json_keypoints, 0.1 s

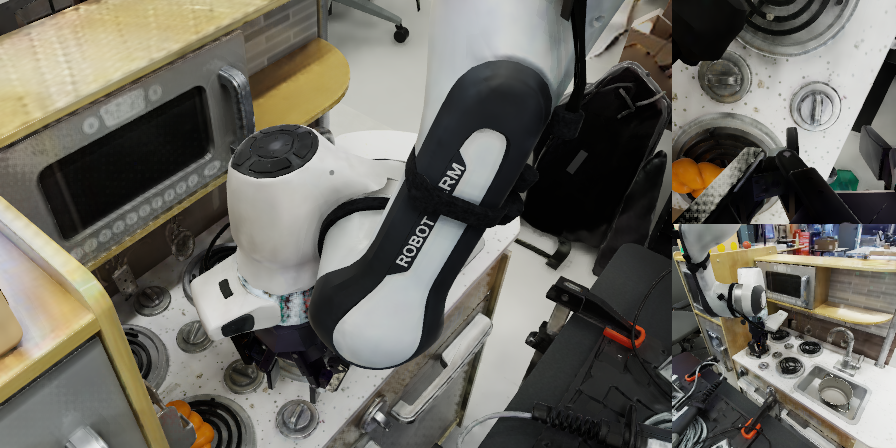R 543 133 148, 0 0 -100, -93 -36 0, 50. Camera 241 400 804, 47 -53 -70, -75 -67 0
{"arm": {"points": [542.6, 133.5, 268.4, 575.4, 146.0, 148.4, 510.1, 120.9, 148.4]}}

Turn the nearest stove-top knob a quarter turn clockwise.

{"arm": {"points": [542.8, 133.8, 267.0, 575.7, 146.2, 146.9, 510.0, 121.0, 147.0]}}
